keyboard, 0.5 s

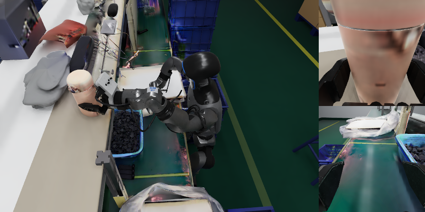R -13 829 701, 13 11 -99, -99 1 -13, 80. L -232 464 450, -97 13 20, 20 1 98, 71. Camera 939, 0 75 66, 100 0 0

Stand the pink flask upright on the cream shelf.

L> f8 x41
